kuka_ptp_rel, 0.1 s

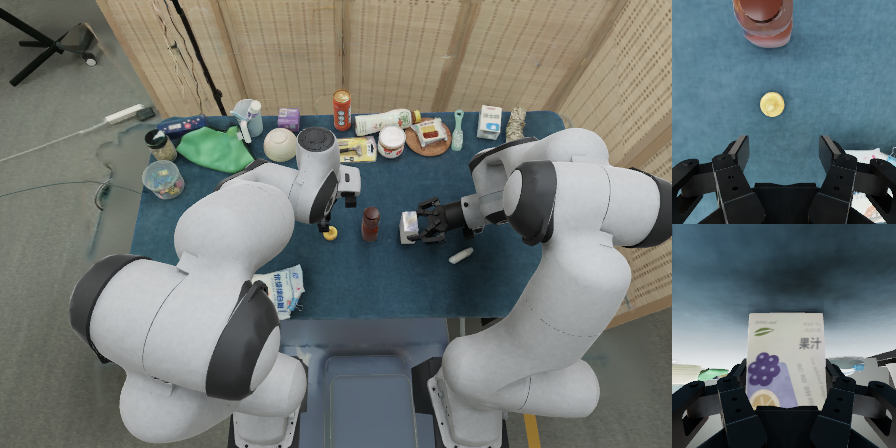R joints -10 26 0 -136 69 114 -24, 420 -142 53, -3 87 -49, -100 -2 4, 58. L joints -10 -8 -10 -150 -2 141 26, 403 102 167, 0 0 -100, -100 -2 0, 62. Camera -45 53 1088, 42 2 -91, 0 -100 -2

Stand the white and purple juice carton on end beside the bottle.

R: PTP_REL {A1 0.01, A2 0.00, A3 -0.02, A4 -0.04, A5 -0.07, A6 -0.05, A7 0.14}
R: GRIP(18.8)
L: GRIP(62.2)
